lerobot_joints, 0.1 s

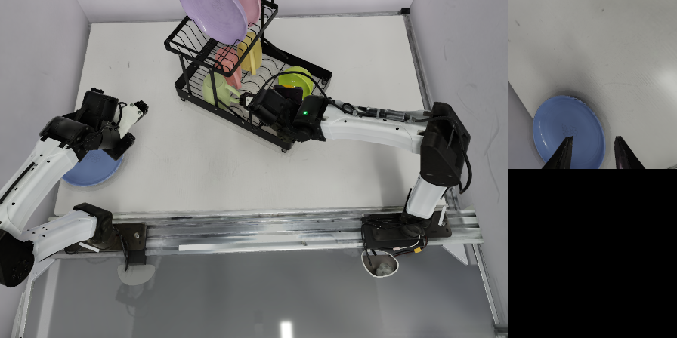R joints 63 100 80 -35 52 -37, 306 -82 220, 86 -4 -51, -51 7 -86, 8. L joints -22 57 46 -52 -9 26, 232 338 161, 48 -1 -88, -64 -69 -34, 39. Camera -240 3 1009, 40 0 -92, -4 -100 -2
{"right_j1.pos": 63.4, "right_j2.pos": 100.5, "right_j3.pos": 79.5, "right_j4.pos": -34.5, "right_j5.pos": 51.9, "right_j6.pos": -37.4, "right_grip.pos": 8, "left_j1.pos": -21.9, "left_j2.pos": 57.0, "left_j3.pos": 45.7, "left_j4.pos": -51.7, "left_j5.pos": -9.3, "left_j6.pos": 26.1, "left_grip.pos": 41}

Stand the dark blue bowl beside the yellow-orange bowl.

{"right_j1.pos": 66.3, "right_j2.pos": 104.9, "right_j3.pos": 79.9, "right_j4.pos": -25.2, "right_j5.pos": 63.8, "right_j6.pos": -44.1, "right_grip.pos": 0, "left_j1.pos": -27.9, "left_j2.pos": 55.2, "left_j3.pos": 40.2, "left_j4.pos": -58.1, "left_j5.pos": -19.5, "left_j6.pos": 17.5, "left_grip.pos": 42}
